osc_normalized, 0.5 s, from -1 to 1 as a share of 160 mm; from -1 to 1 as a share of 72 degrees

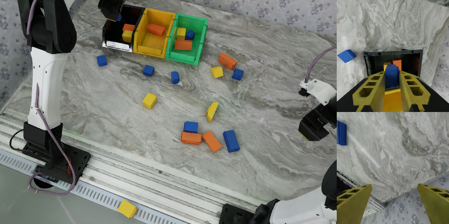R 296 -374 129, 0 0 -100, 82 -58 0, 92. L 495 323 122, 18 24 -95, 98 8 20, 22. Camera -73 -84 704, 41 15 -90, 34 -94 0

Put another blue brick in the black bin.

[0.000, 0.000, 0.000, 0.000, 0.000, 0.000, -1.00, 0.002, 0.000, -0.002, 0.001, -0.002, 0.001, 0.76]
